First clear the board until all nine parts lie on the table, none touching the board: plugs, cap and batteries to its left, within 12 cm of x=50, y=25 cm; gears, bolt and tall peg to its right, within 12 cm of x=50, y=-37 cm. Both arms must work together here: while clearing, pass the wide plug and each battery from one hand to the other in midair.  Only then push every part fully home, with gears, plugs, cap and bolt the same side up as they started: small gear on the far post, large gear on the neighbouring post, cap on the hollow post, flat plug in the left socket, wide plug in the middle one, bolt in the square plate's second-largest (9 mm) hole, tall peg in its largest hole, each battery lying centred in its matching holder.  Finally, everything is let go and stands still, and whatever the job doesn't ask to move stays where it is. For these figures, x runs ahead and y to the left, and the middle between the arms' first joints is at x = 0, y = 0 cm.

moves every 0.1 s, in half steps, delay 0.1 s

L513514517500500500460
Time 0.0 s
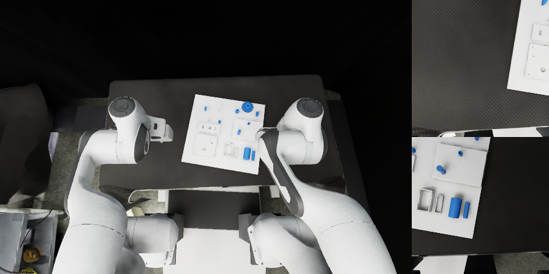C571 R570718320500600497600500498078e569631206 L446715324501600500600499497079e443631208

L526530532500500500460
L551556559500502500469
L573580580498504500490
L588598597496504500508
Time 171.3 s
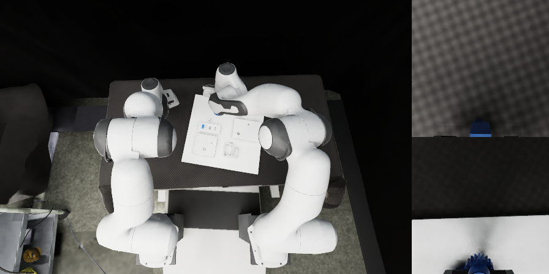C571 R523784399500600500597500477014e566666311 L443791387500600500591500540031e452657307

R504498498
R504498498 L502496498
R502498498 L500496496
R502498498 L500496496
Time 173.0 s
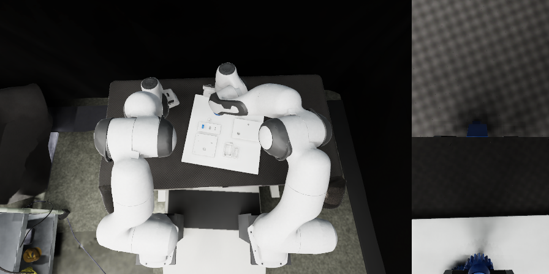C571 R523784398500600500597500478014e566666311 L443791387501600499592500540031e452657307

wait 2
R500502500
R500504498
R500506498
R498508500
R498510504
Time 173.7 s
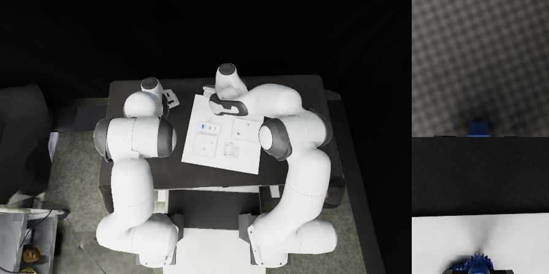C571 R524784398500600499597499478014e566666311 L443791387501600499592500540031e452657307

R496514506
R496518506
R496522506
R496526506
R498530506
R498532506
R498536506
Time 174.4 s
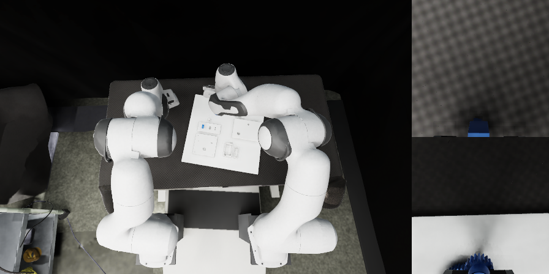C571 R523784398501600500598499478014e565666311 L443791387501600499592500540031e452657307

R498538506
R498540504
R498540504
R498542502
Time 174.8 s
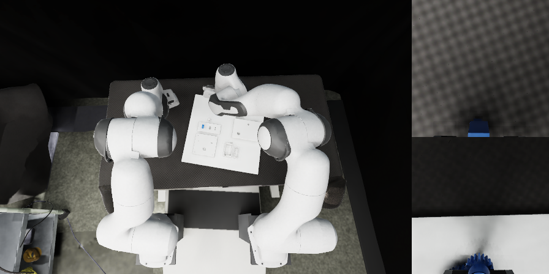C571 R523785398501600500598499478014e565666311 L443791387501600499592500540031e452657307

R498540502
R498538502
R498534502
R498532502
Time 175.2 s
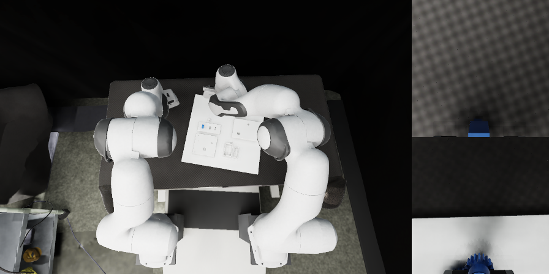C571 R523786398500600500598500478014e565667311 L443791387500600499592500540031e452657307

R498528502
R498522502
R498512502
R498508502
